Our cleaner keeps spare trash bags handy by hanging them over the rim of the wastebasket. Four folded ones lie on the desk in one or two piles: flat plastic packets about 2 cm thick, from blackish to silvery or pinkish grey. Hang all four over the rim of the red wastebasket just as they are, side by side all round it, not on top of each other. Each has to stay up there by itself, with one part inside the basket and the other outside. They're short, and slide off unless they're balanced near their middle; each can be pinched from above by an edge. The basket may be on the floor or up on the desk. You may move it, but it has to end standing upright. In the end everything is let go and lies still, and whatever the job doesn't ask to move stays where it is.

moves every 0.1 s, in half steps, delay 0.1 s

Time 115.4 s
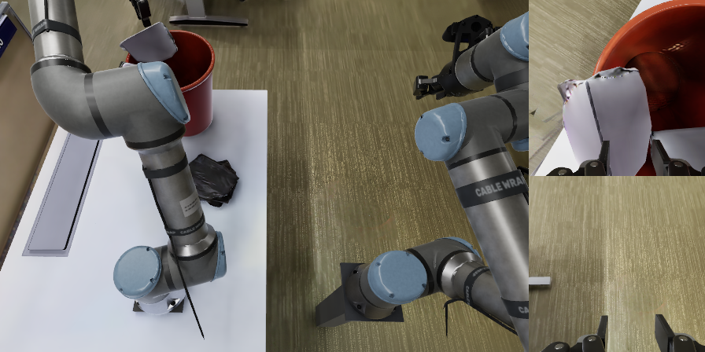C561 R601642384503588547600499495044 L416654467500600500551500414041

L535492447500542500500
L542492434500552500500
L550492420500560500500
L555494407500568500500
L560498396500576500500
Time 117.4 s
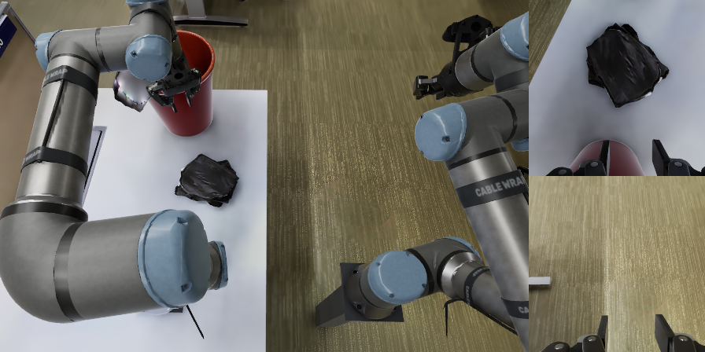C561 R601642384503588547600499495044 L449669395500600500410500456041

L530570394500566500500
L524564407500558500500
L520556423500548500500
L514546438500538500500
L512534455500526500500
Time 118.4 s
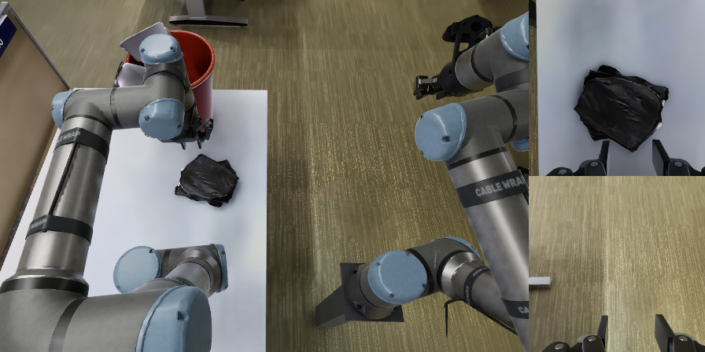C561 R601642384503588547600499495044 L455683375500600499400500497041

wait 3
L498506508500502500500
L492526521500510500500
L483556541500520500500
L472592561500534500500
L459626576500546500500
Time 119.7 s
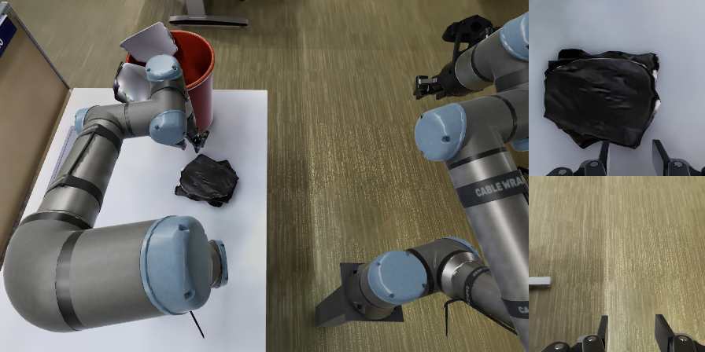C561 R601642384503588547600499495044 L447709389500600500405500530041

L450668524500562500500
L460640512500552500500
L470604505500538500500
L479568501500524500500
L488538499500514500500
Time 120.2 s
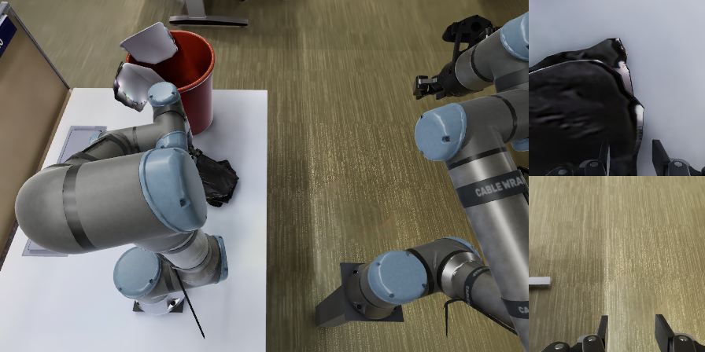C561 R601642384503588547600499495044 L440732393500600500418500557041

L492520498500508500500
L496510499
L498504499
hold
hold
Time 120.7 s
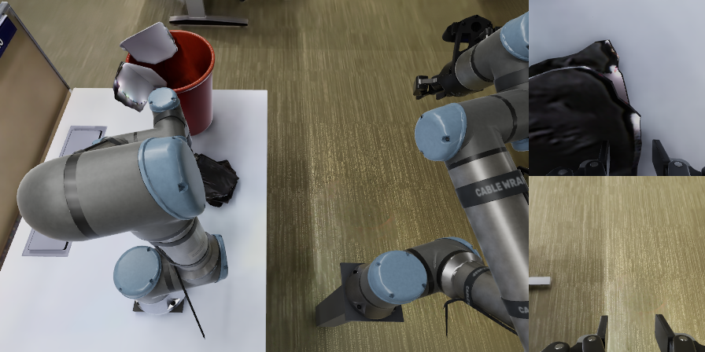C561 R601642384503588547600499495044 L439736393500600500421500561041

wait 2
L500502500
L500504500
L500506500498498499500
L500506500
L500506500
L499506502
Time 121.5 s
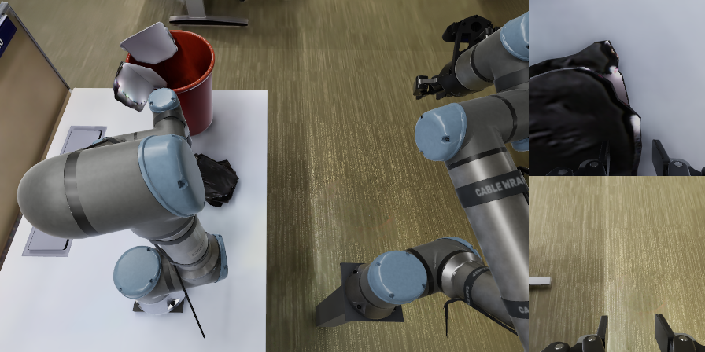C561 R601642384503588547600499495044 L439736393500600500421500561041

L499506502
L499506502
L499506502
L499506502
L500508500
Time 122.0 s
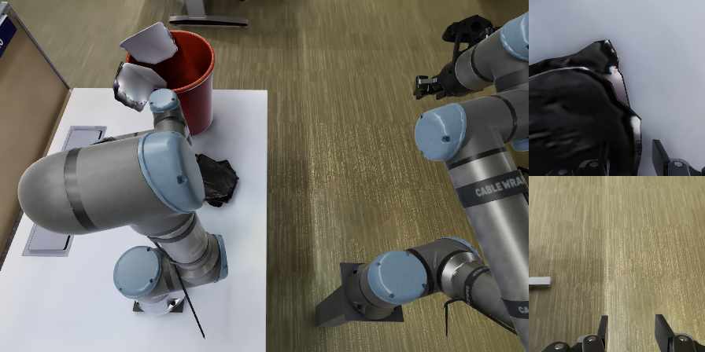C561 R601642384503588547600499495044 L439737393500600499420501561041

L500508500
L500508500
L500508500
L500508500
L502508501
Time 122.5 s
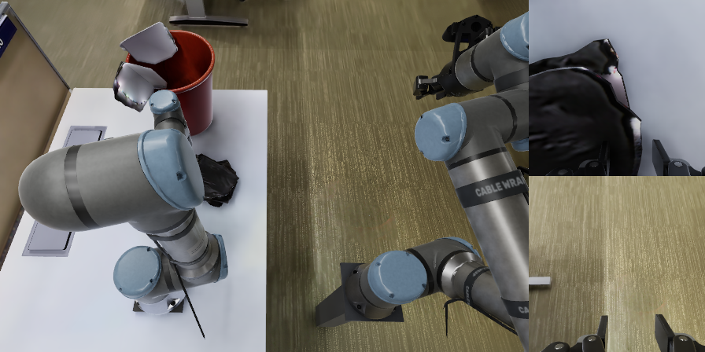C561 R601642384503588547600499495044 L439739393500600499420500561041

L500500500
L500500500
L500496500
hold
L500496500500500500481
L500494500500500500481
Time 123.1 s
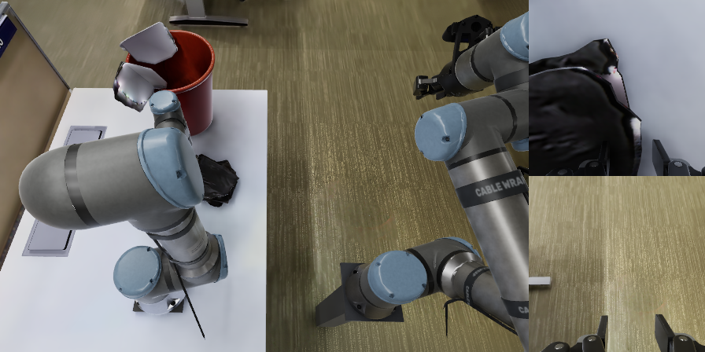C561 R601642384503588547600499495044 L439739393500600499420501561041

L500494500500500500460
L500496500500500500460
L499496502500500500468
L499498502500500500478
L499498502500500500487
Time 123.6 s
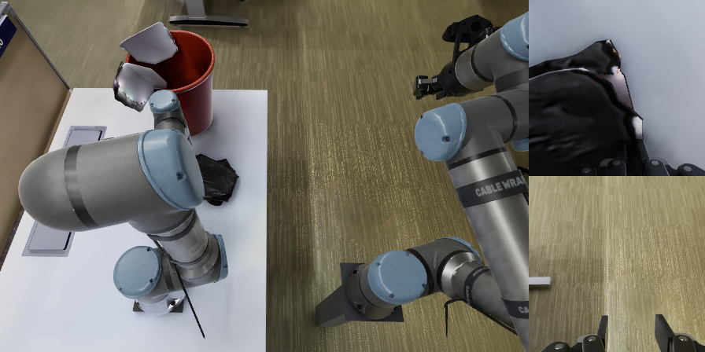C561 R601642384503588547600499495044 L439738393500600499420501561011

L500500500500500500491
L500500500500500500491
L500500500500500500491
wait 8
L508468494
L515436489502500501491
L523394481
L533364476
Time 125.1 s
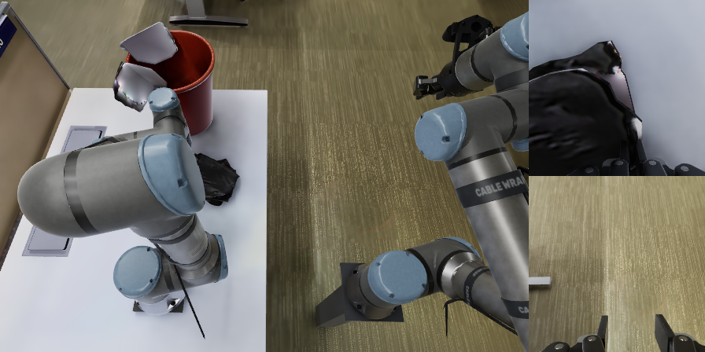C561 R601642384503588547600499495044 L440735393500600499420501560009

L539342471502498501491
L542330467502496501491
L543324470502482501491
L533364478500484500491
L534362482500472500491
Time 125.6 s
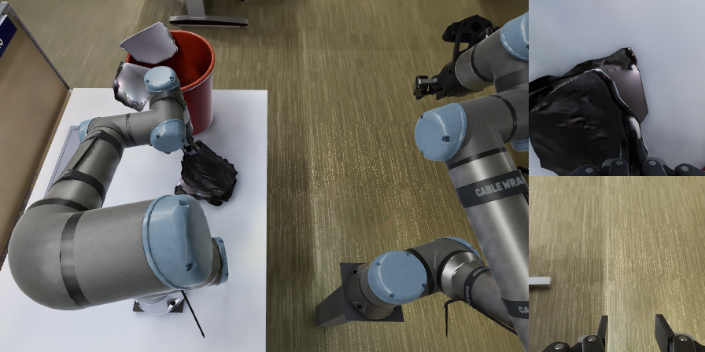C561 R601642384503588547600499495044 L445712389500600500419500558009

L537362499500464500491
L545350518500456500491
L551342540500452500491
L556340556500448500491
L560342571500448500491
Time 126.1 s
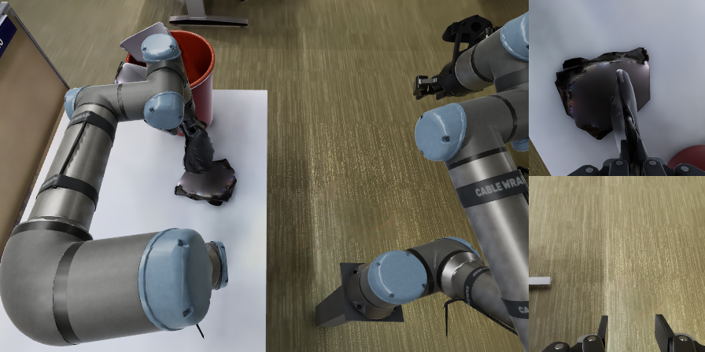C561 R601642384503588547600499495044 L451691390500600500409500542009

L561346582500446500491
L547386564500460500491
L550390571500458500491
L552390578500458500491
L557382591500454500491
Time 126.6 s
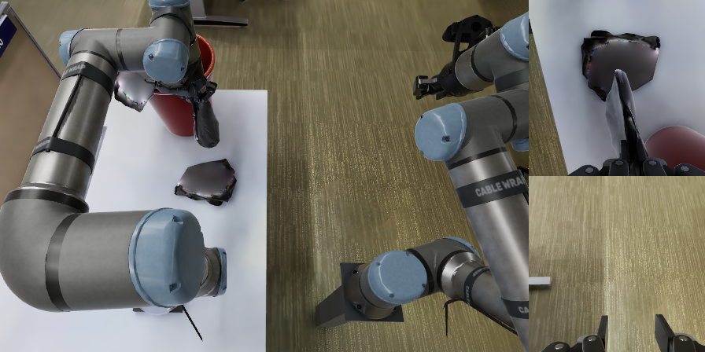C561 R601642384503588547600499495044 L459670401500600500402500518009

L562376601500450500491
L566374610500448500491
L569376615500446500491
L568388613500450500491
L565400606500452500491
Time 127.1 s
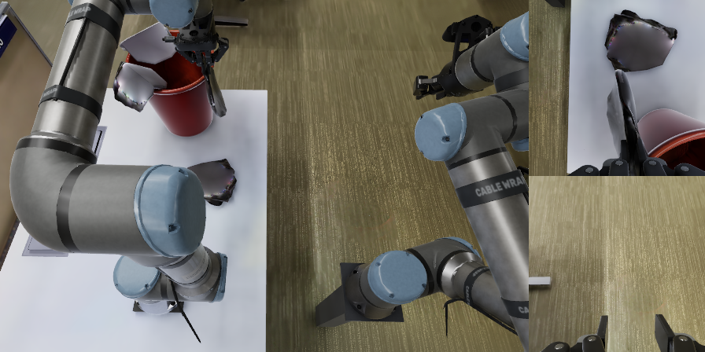C561 R601642384503588547600499495044 L467651416500600501400500492009

L557418591498460499491
L550434579498466499491
L535456555498476499491
L524474535500486500491
L514486518500492500491
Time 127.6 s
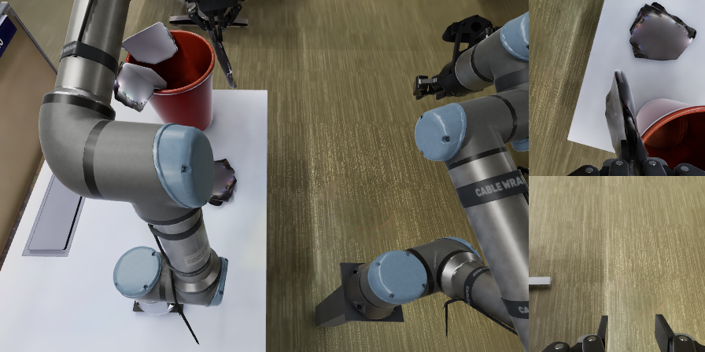C561 R601642384503588547600499495044 L475639430500600500404500472009

L508494508
L505498503
hold
hold
hold
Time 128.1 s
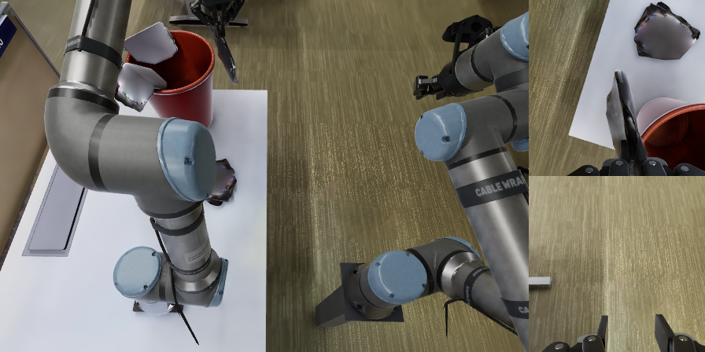C561 R601642384503588547600499495044 L476637431500600500405500470009

L498502514
L493504552502494499491
L483508605505488497491
L470518662507482498491
L456530708509476496491
L446544732509472496491
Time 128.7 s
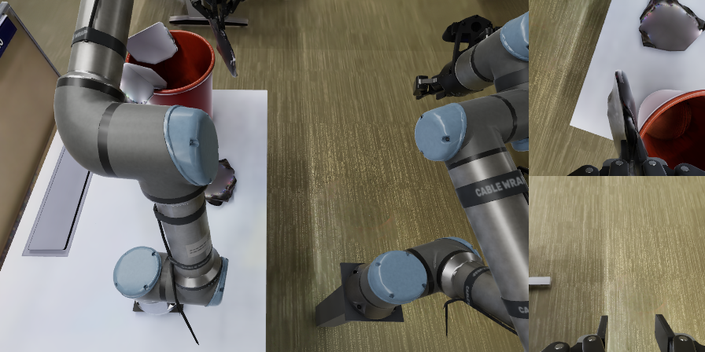C561 R601642384503588547600499495044 L475638442500600502406501466009

L440556730509472496491
L440562706509474496491
L448556658507478498491
L462540604505486497491
L476526562502492499491
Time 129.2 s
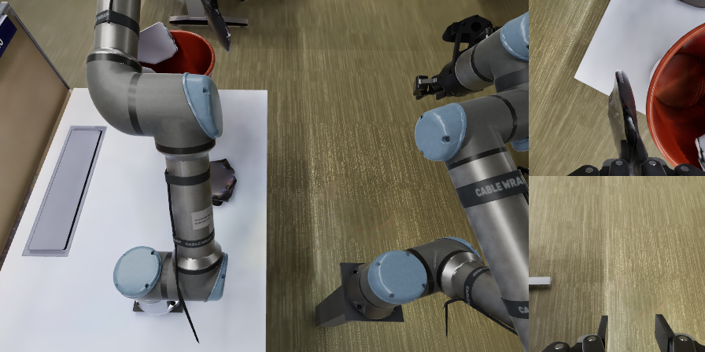C561 R601642384503588547600499495044 L468646473501600506411504454009

L486514531
L492506514
L494502507
L495500503
L496500501
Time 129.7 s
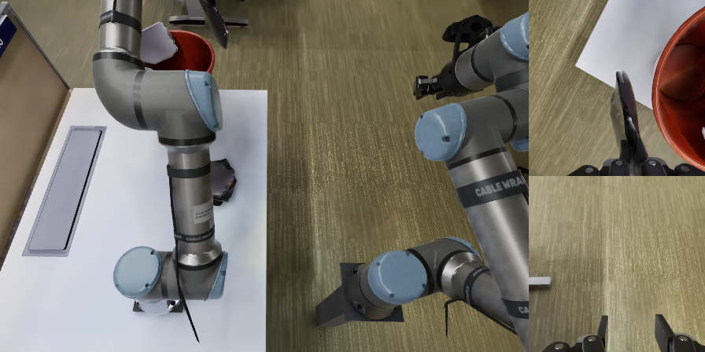C561 R601642384503588547600499495044 L466648479502600507413505452009

hold
hold
hold
hold
hold
hold
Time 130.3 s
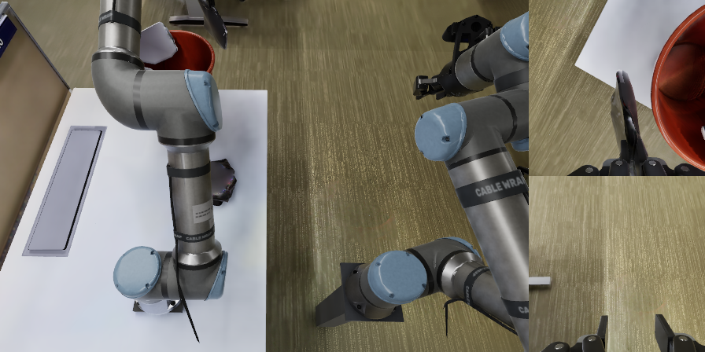C561 R601642384503588547600499495044 L465648479502600507413505452009

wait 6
L491504494
L483508487
L474512481498500501491
L465514476
L461514473496498501491
L463514474
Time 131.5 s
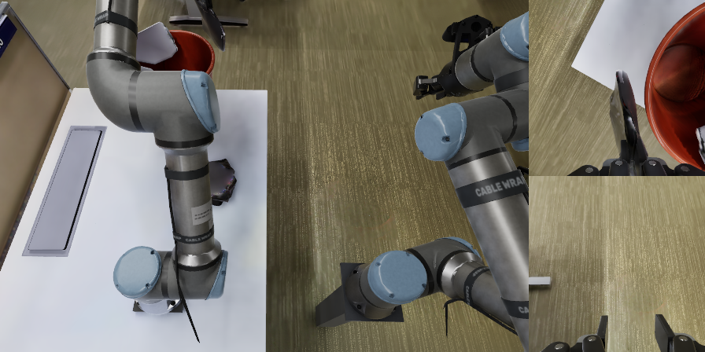C561 R601642384503588547600499495044 L463649477501600507413504452009

L463514474
L463516474496500501491
L462516471
L462516471496500501491
L460516471
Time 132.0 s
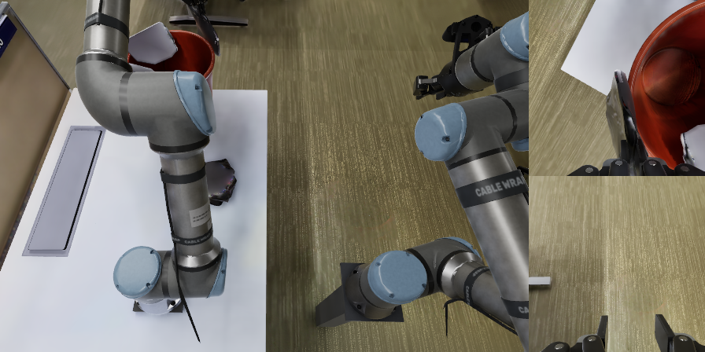C561 R601642384503588547600499495044 L458651473501600505413503451009

L463514474496500501491
L463518474
L465520474496500501491
L463522474
L463524474496500501491
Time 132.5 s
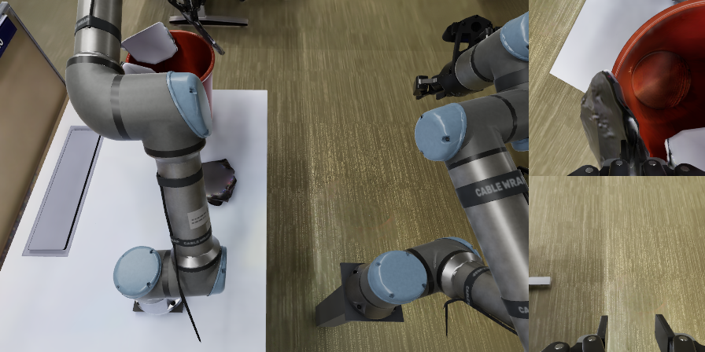C561 R601642384503588547600499495044 L452654469501600503413502451009

L463524474496500501491
L467524477
L469526477
L470530480
L470534480
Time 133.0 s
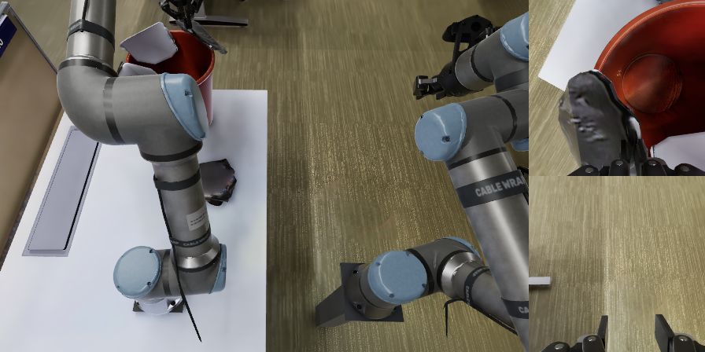C561 R601642384503588547600499495044 L448657465500600501413501451009

L472536480
L472538480
L474534483
L475536483
L475538483
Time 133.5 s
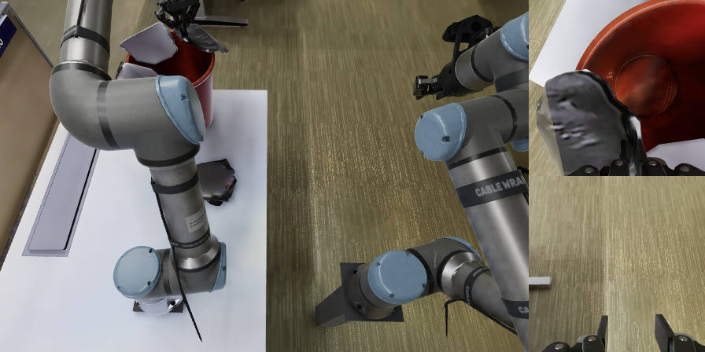C561 R601642384503588547600499495044 L444662462500600501413501451009

L475540483
L475542483
L475542483
L479538484
L482532489
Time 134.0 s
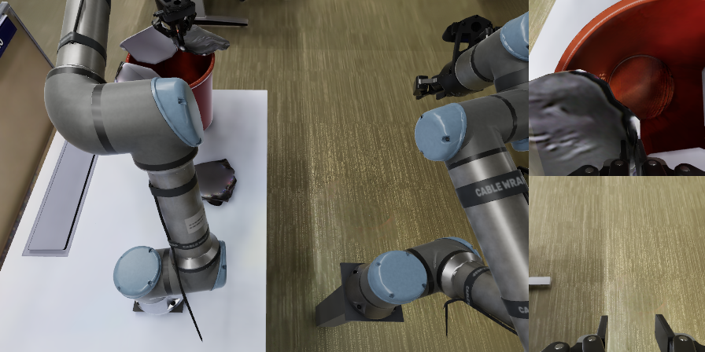C561 R601642384503588547600499495044 L440668460500600501413501451009

L487526493
L491518496
L495512497
L497508497498500501514
L496504499498500501513
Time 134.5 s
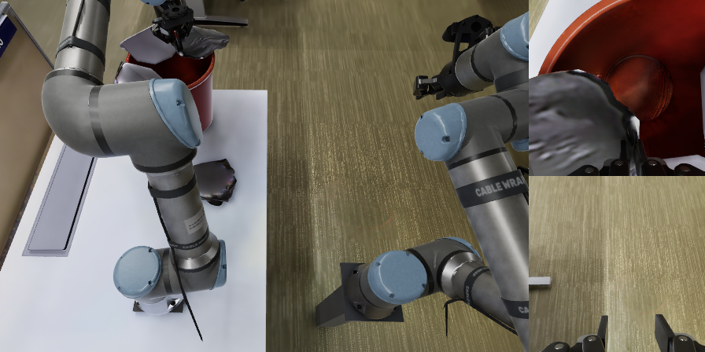C561 R601642384503588547600499495044 L439671459500600501413501451009

L496504499498500501513
L498502499500500500513
L500504500500500500510
L500502500
hold
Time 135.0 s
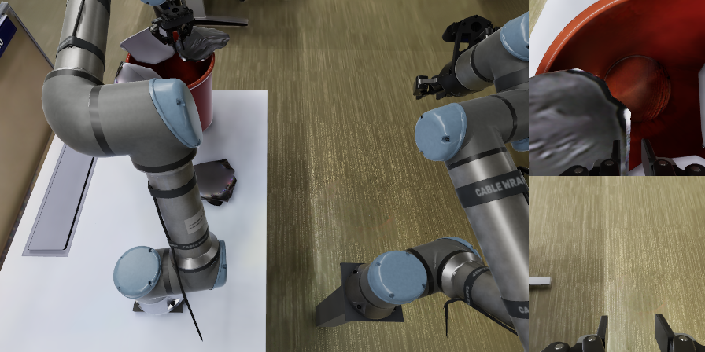C561 R601642384503588547600499495044 L438672459500600500413500451022

hold
hold
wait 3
L519482513500494500540
L539468527500490500540
L565446544500484500540
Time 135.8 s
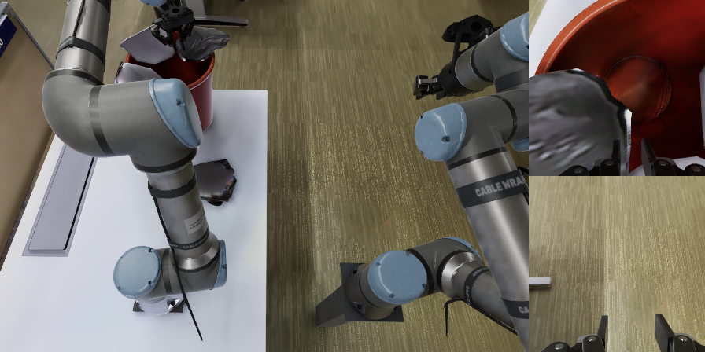C561 R601642384503588547600499495044 L439671459500600500413500451022

L584434557500482500540
L581448554500482500540
L573468546500484500540
L560488539500488500525
L552504532500490500525
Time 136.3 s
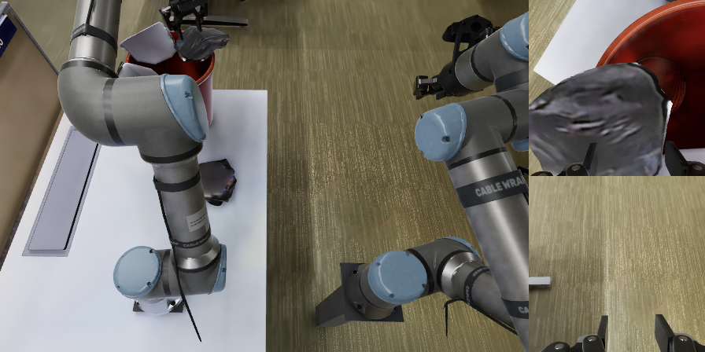C561 R601642384503588547600499495044 L449664466500600501417500444065

L546510529498490499520
L536522522498492499507
L526532517
L518540511
L512538509
